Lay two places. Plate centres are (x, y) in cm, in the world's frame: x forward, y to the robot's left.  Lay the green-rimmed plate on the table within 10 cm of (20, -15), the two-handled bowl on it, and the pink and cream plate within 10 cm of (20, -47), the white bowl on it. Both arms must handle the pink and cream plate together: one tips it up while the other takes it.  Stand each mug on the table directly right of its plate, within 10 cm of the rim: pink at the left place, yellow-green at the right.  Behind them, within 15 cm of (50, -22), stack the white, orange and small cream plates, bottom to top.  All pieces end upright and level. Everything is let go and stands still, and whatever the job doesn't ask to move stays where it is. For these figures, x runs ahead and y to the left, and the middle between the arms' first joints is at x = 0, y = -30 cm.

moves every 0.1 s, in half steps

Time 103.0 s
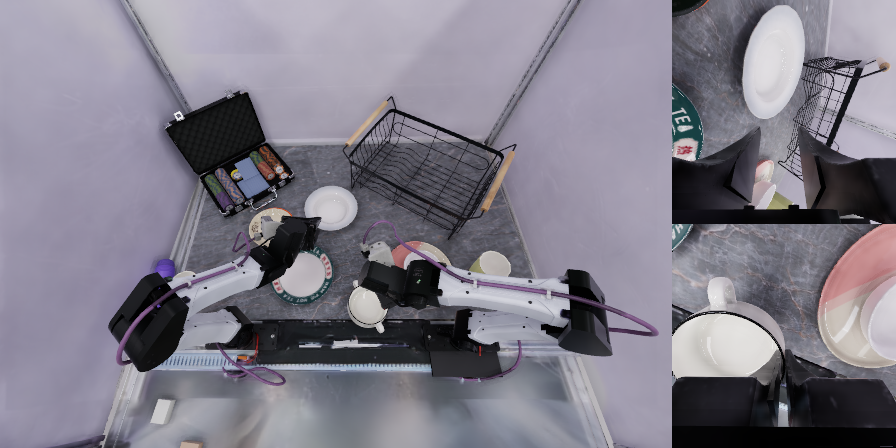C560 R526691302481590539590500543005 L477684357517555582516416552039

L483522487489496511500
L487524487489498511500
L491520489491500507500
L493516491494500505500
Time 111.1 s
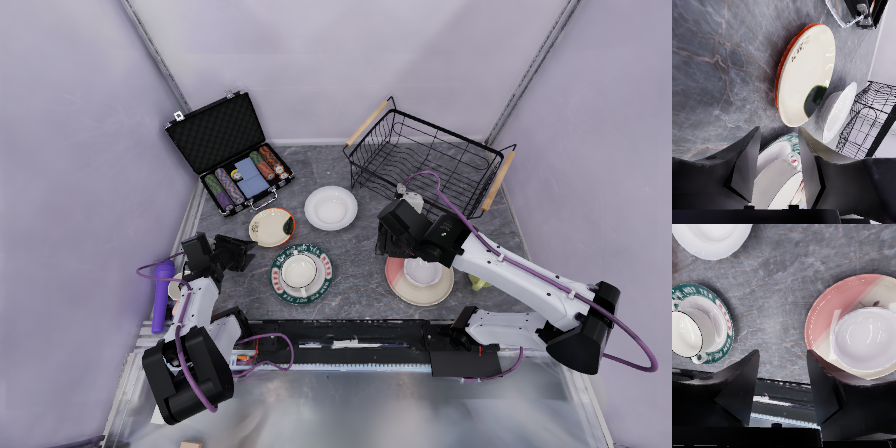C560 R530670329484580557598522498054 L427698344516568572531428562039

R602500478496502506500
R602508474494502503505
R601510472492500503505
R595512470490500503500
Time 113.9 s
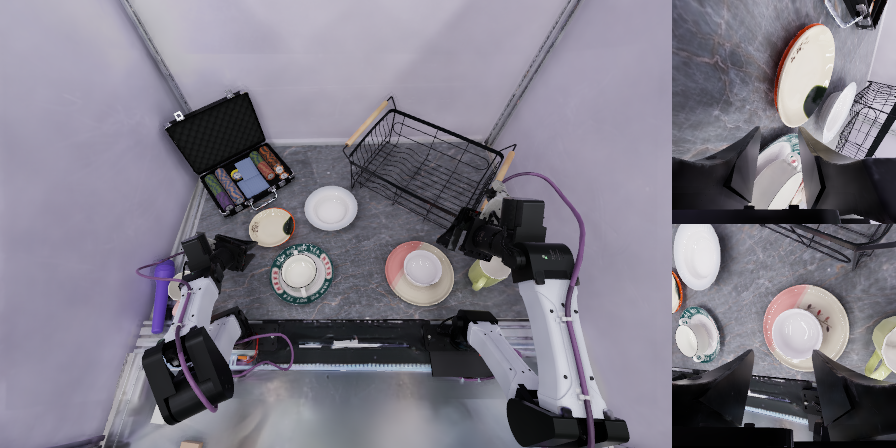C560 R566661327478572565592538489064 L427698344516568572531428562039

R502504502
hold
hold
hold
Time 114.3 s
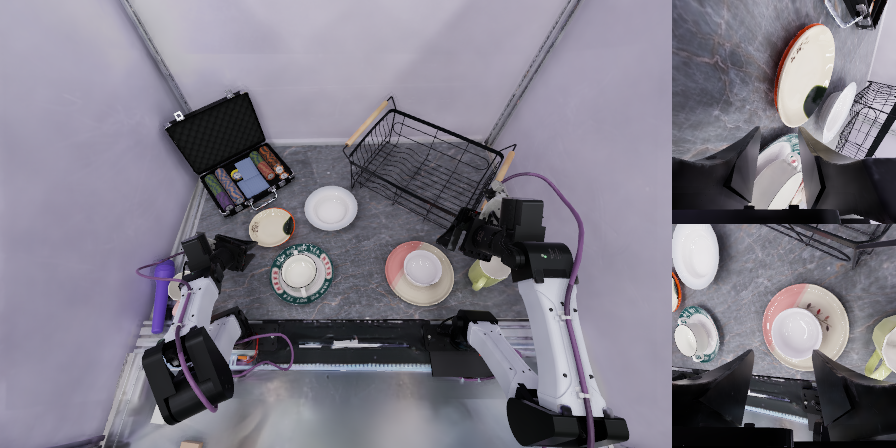C560 R567662327478573565592538489064 L427698344516568572531428562039

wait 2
L505512508496500504500
L510522519492500505500
L510538529492500505500
L507544537496500504500
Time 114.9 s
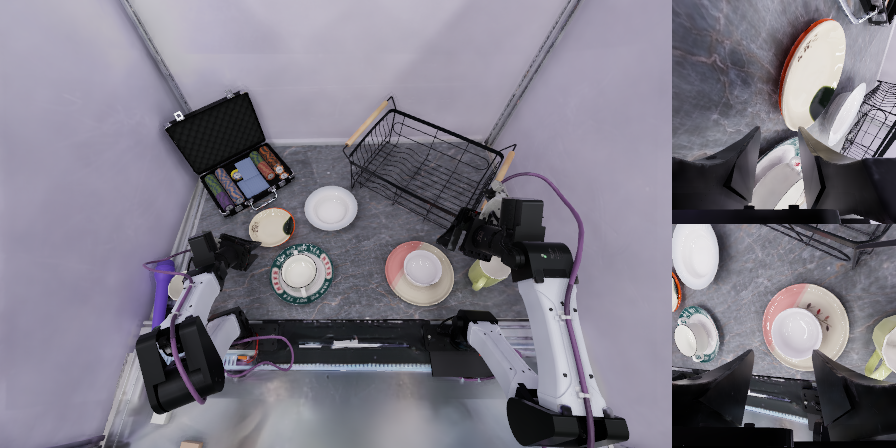C560 R567662327478573565592538489064 L429702345516572568533431565039

L500534544
L502522546506496504500
L508508547508498505500
L510502547508498503500
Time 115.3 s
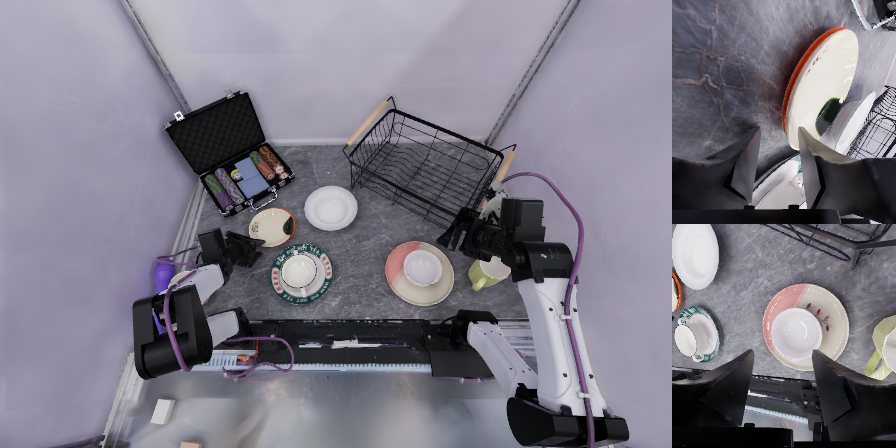C560 R567662327478573565592538489064 L430707350515572568533432565039

L505496537506496502500
L500496526
L497496516
L495496512
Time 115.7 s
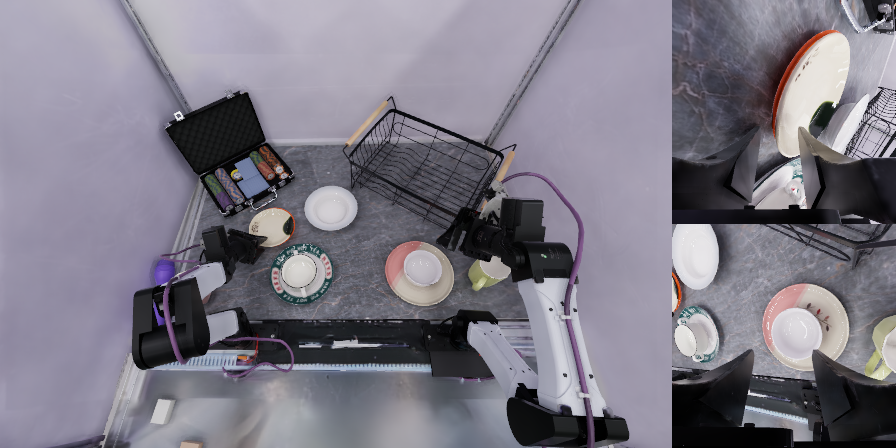C560 R567662327478573565592538488064 L431707352515571569532430564038

L497496512
L497498510
L497496510
L497496508
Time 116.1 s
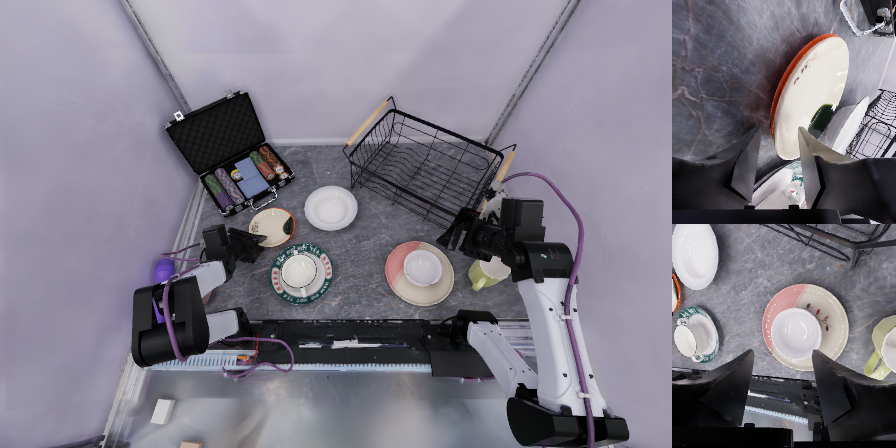C560 R567662327478573565592538488064 L430707353514571569532431565038

L500496504500502500462
L502498502500502500462
L502500498500502500475
L502502496500502500491
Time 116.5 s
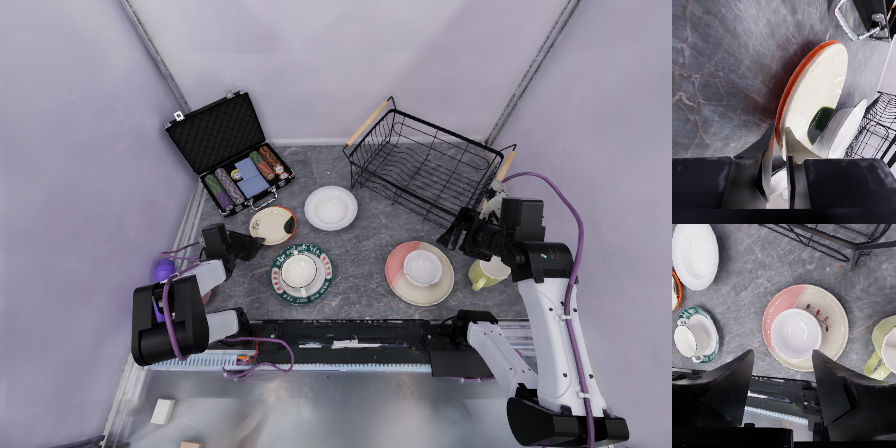C560 R567661327478573565592538488064 L430706354513571570532431564010

L502502496500502500491
L502502496500502500491
L502492496504502498491
L502480496508502495491
L502456496515502491491
L504434496521502488492
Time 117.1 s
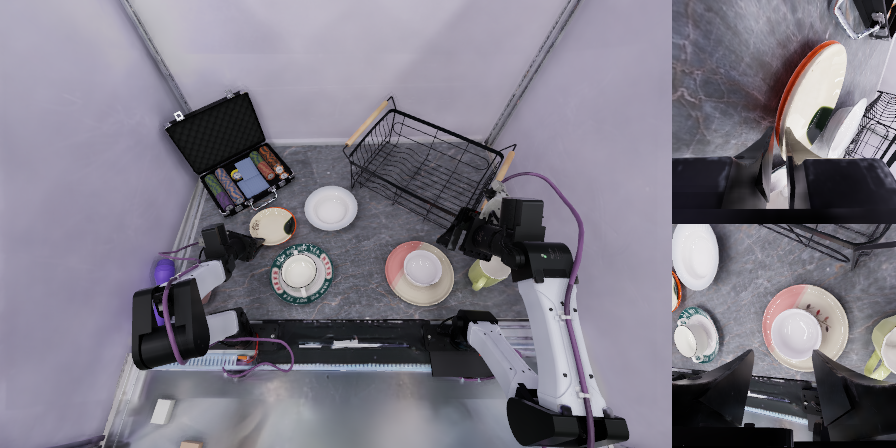C560 R567661327478573565592538488064 L430705353513571570532431564009

L506422500525504486492
L509418507527504484492
L511438507521506486492
L511456509515506487492
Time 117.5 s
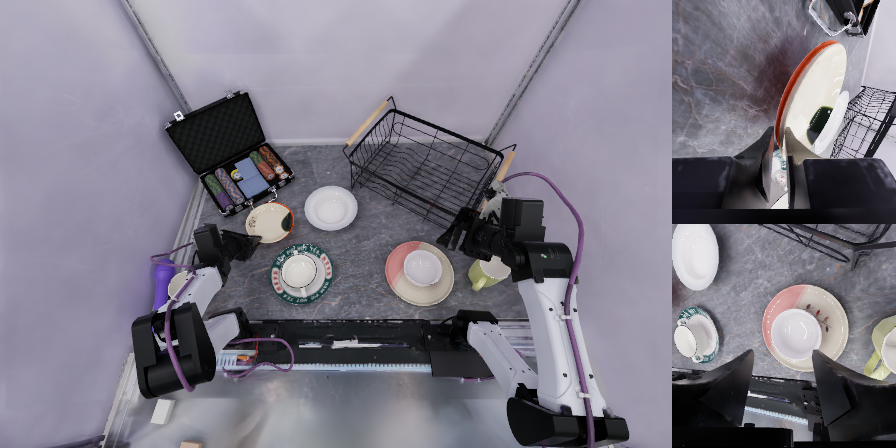C560 R567661327478573565592538488064 L430699352515566574530426560009

L509464513515504489492
L507464515517504491492
L505460518517502493492
L505462518517502493492
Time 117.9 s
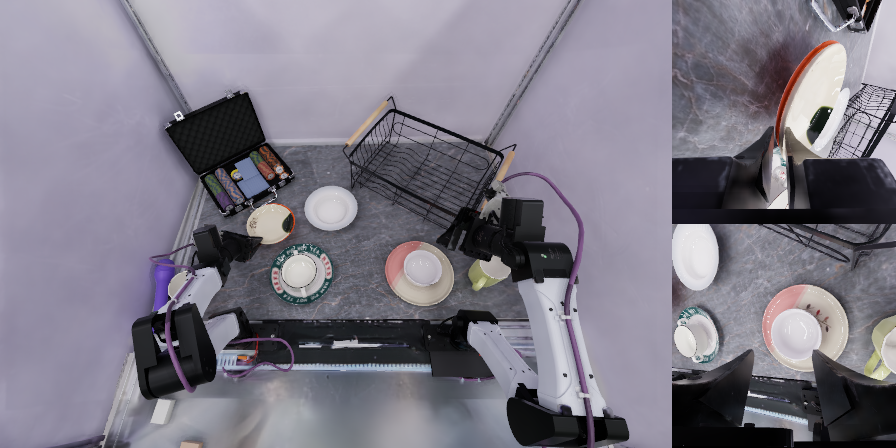C560 R567661327478573565592538488064 L430698352517566573529426560009

L505462518517502493492
L503466518514502495492
L501474516512500497492
L499480514510500501492
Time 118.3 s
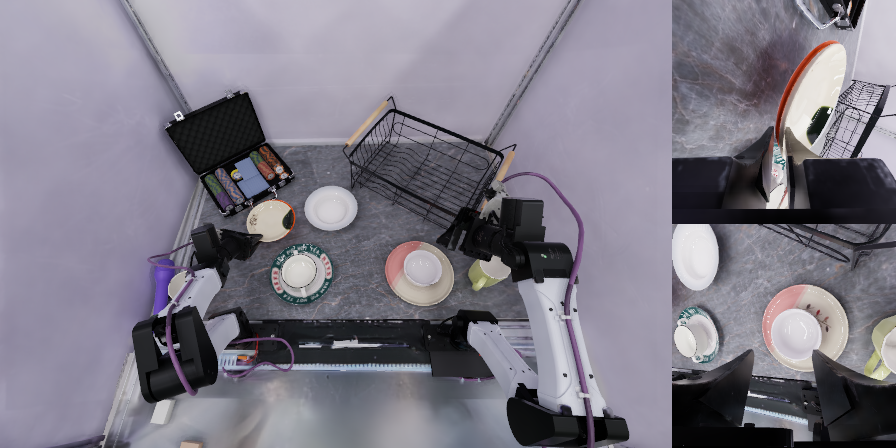C560 R567661327478573565592538488064 L431695353519562576527422557009

L497486510506500500492
L497492508
L498496504
hold
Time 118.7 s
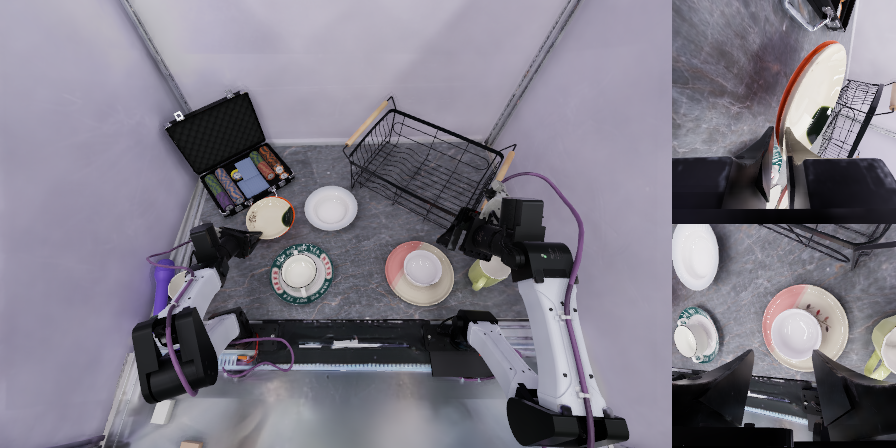C560 R567661327478573565592538488064 L431694354519560578528421554009

hold
L498504500
L498504500
L500504498
L500506498
L500506498
L500506498
L500506498
L500506498
L500504498
hold
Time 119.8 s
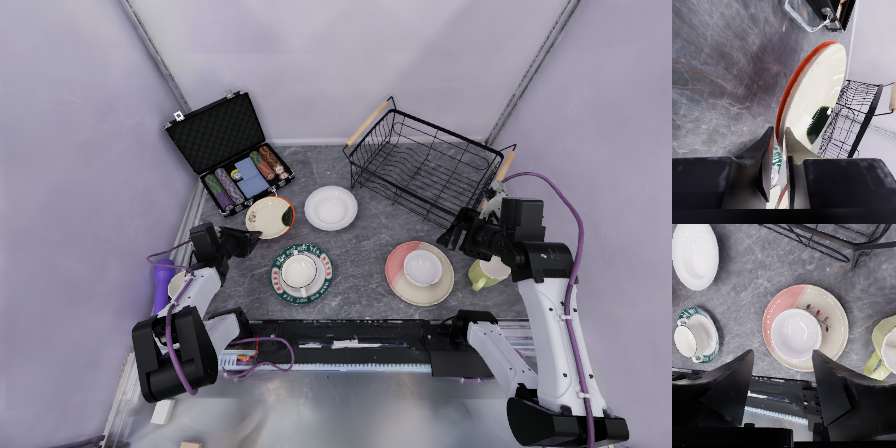C560 R567661327478573565592538488064 L431694354519560578527421555009

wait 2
L519496508500506502492
L539490517500512502492
L562482531498518502492
L575476542498522500492
L577474544498522500492
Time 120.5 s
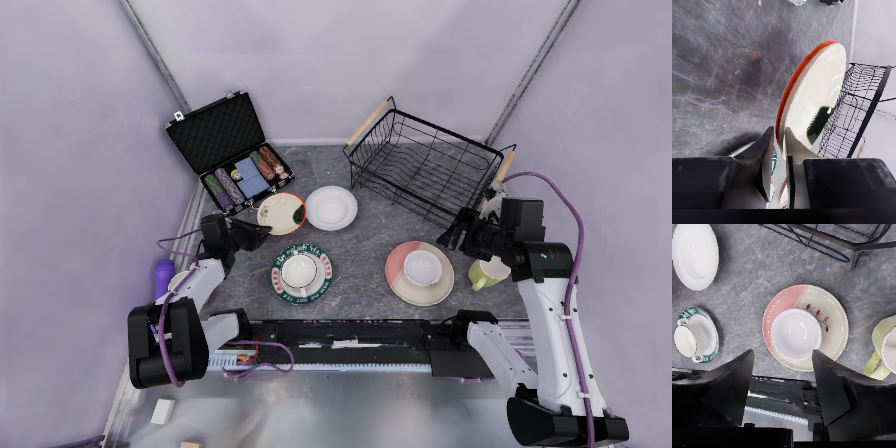C560 R567661327478573565592538488064 L441691358529561574534421551009

L575484544498520500492
L577492542498520500492
L579496543498520500492
L555494535500514500492
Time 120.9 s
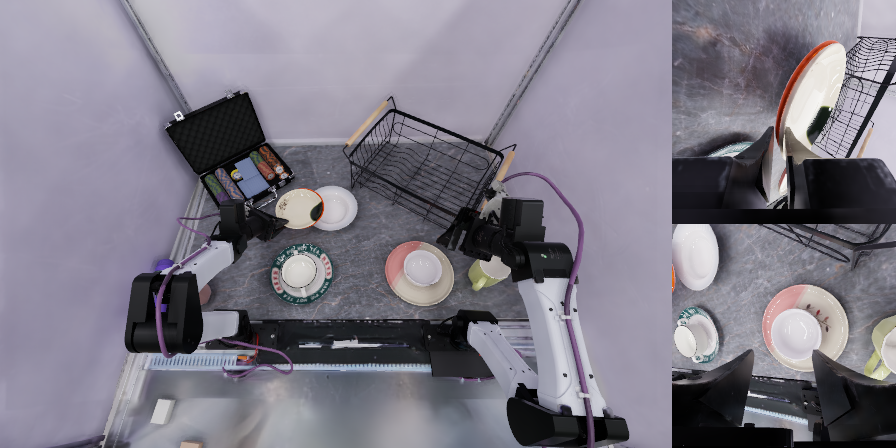C560 R567661327478573565592538488064 L453691364539563567541423549009

L555488537502514500492
L561486541504516500492
L578488547502522500492
L563492535502518500492
